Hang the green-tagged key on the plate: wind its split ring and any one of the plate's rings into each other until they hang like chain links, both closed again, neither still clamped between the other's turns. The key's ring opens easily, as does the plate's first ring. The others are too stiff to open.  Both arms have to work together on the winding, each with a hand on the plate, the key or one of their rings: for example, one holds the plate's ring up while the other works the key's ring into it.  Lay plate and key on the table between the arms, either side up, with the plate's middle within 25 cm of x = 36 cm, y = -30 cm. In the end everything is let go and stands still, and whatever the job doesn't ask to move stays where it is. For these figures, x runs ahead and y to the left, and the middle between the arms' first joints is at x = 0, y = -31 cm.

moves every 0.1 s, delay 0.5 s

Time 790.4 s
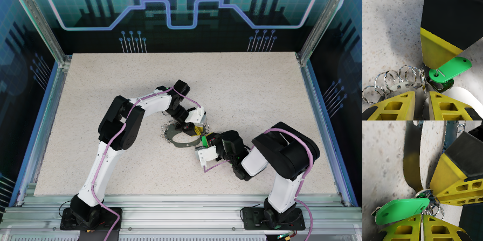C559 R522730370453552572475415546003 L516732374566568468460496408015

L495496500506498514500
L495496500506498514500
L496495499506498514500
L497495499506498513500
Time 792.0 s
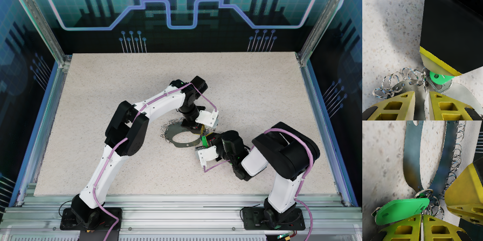C559 R522730370453552572475415546003 L517727374539590482459499409015

L499510498500498505500
L499510498500498504500
L499510498500498504500
L499508499500499503500
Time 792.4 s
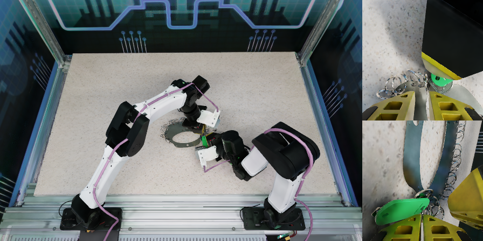C559 R522730370453552572475415546003 L518727374538591483459500409015

L498506500
L498503500
hold
hold
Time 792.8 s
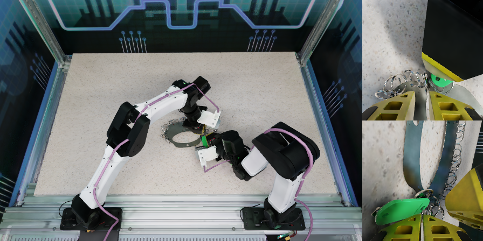C559 R522730370453552572475415546003 L518727374536592484460500409015

hold
hold
L500499498
L500500498
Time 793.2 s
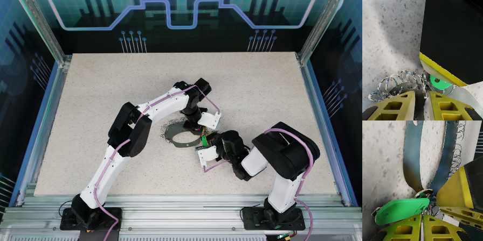C559 R522730370453552572475415546003 L518729374534593484460498408015

L500501497
L500500498500500499495
L501499499501500499495
L502497500501500498493
L503496501501500498495
L503495501502500498495
L504495501502500498495
L503495501
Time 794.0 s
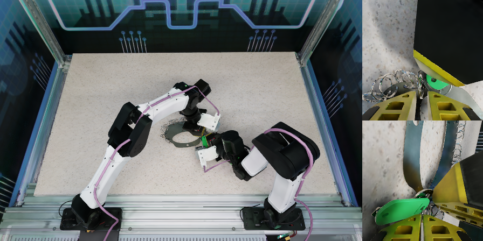C559 R522730370453552572475415546003 L517731373533593483460497408012

L503495501
L502496500
L502496500501500499505
L502496500
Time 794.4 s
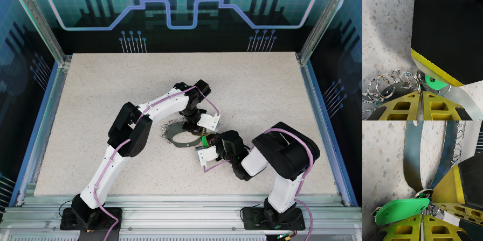C559 R522730370453552572475415546003 L517731373533593482461497408004

L502496500
L501496500
L501496500
L501496500
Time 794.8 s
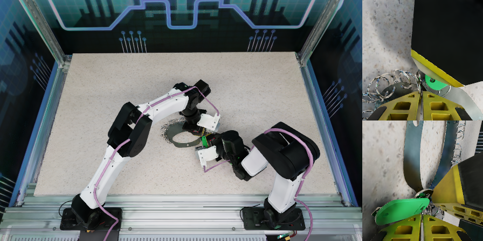C559 R522730370453552572475415546003 L517731373533593483461497408004

L501496500
L501496501
L500496501
L501496501
L501497501
L501497501
L500498501
L500498501
L500498501
L500498501
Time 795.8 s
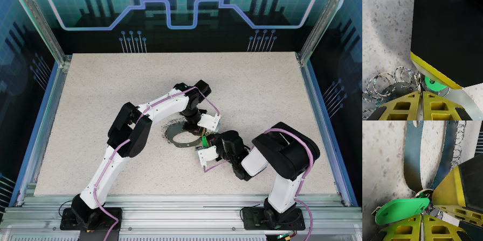C559 R522730370454552572475415546003 L517731373533593483461497408004

hold
hold
hold
hold
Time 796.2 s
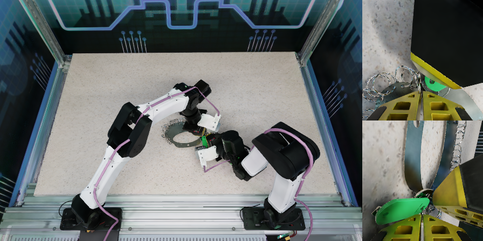C559 R522730370454552572475415546003 L517730373533593483461498408004

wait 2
L504497501500501496500
L507496502499502492500
L507496501498502490500
L507496501496502487500
L508496500495503485500
L508496500494503484500
L508495500495503483500
L508495500495503483500
L507495500495503483500
L507495500495503483500
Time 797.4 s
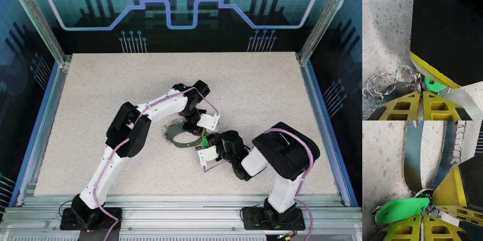C559 R522730370454552572475415546003 L517730373537591483461498408004

L507494500495503483500
L507494500495503483500
L506494500495503483500
L506494500495503483500
